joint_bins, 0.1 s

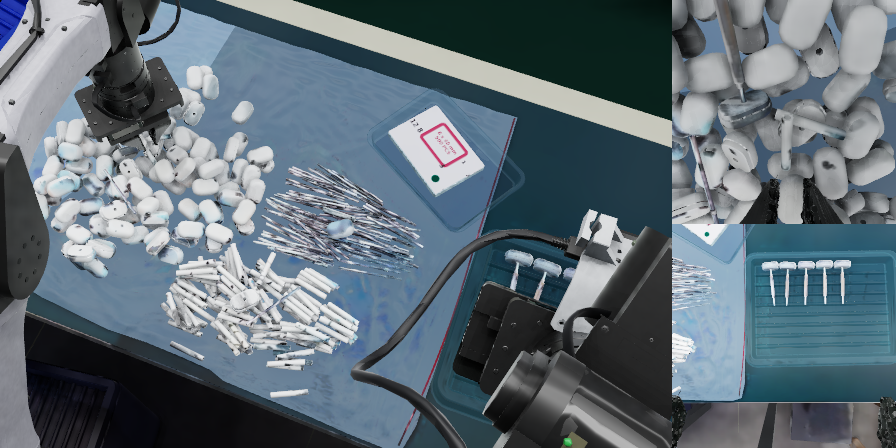R joints -14 77 100 -85 -6 -12, 273 -228 312, 48 -1 -88, -2 -100 1, 94. L joints 9 128 111 -74 0 -41, 425 251 70, -2 0 -100, 77 -64 -1, 15. Camera 66 -131 890, 38 15 -91, 37 -93 0

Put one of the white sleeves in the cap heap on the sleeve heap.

128 128 128 128 128 128 255 128 127 126 130 128 128 38
